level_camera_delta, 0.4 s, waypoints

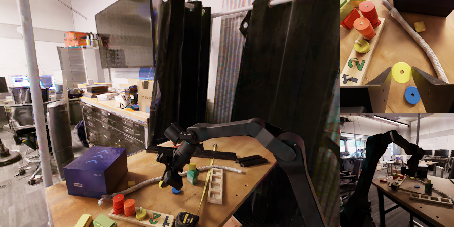R -30 412 546, -55 84 1, 1 0 100, 33. Camera 480, 0 25 97, 100 1 0

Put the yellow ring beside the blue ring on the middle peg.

R446501430500522498498
